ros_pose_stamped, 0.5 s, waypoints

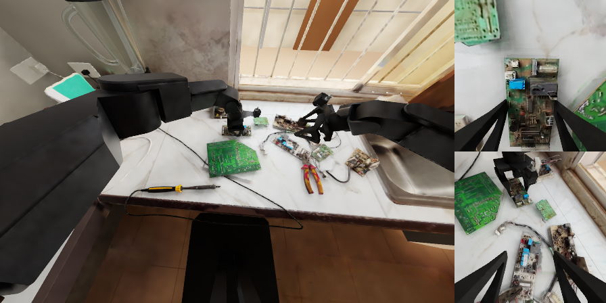R 531 -242 135, 42 56 -71, 86 -49 12, 68. L 617 -24 16, -1 -21 -98, -100 2 0, 65. Base. Camera 218 24 492, 50 0 -87, 1 -100 0
right_pose: {position: {x: 0.5311, y: -0.2424, z: 0.1347}, orientation: {x: -0.787, y: -0.487, z: -0.352, w: 0.140}}
right_gripper: {position: 0.0677}
left_pose: {position: {x: 0.6168, y: -0.0237, z: 0.0162}, orientation: {x: 0.695, y: -0.712, z: 0.072, w: 0.075}}
left_gripper: {position: 0.0648}
base: {forward: 0.0000, left: 0.0000, turn_left: 0.000}

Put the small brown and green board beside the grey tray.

right_pose: {position: {x: 0.5310, y: -0.2425, z: 0.1345}, orientation: {x: -0.788, y: -0.486, z: -0.351, w: 0.140}}
right_gripper: {position: 0.0684}
left_pose: {position: {x: 0.6163, y: -0.0250, z: 0.0163}, orientation: {x: 0.694, y: -0.712, z: 0.072, w: 0.075}}
left_gripper: {position: 0.0861}
